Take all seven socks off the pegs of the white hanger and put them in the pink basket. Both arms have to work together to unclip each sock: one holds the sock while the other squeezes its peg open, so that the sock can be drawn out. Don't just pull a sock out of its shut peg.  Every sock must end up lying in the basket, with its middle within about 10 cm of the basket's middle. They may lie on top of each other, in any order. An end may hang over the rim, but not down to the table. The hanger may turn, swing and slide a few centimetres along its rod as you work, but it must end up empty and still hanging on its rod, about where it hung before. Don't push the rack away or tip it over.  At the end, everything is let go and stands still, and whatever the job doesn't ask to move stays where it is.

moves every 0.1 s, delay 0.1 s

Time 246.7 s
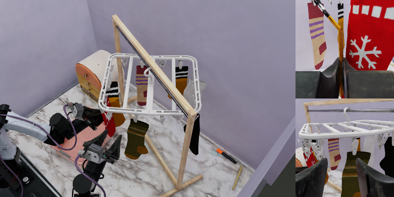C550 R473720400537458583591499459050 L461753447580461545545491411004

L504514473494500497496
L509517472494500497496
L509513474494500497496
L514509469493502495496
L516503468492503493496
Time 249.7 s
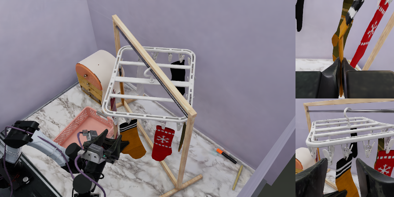C550 R473720400537457583591499459050 L481763419579460547533464413004

hold
hold
R508504512501502502500
R516509524501504504500
R515508522502504504500
R516510528500503504500
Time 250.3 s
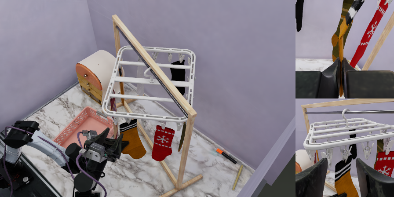C550 R476721405540458581590500456050 L481763419579460547533464413004

R514504523502502503500
R516495518504502503500
R511489511506501502500
R507485509506500501500
R505480506507499500500
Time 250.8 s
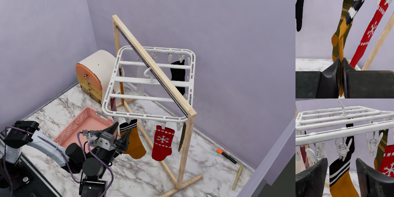C550 R481729415544463582588501453050 L481763419579460547533464413004

R506478506507499500500
R506480506506500500500
R504482506505499500500
R504482505505499500500
R505483505505500500500
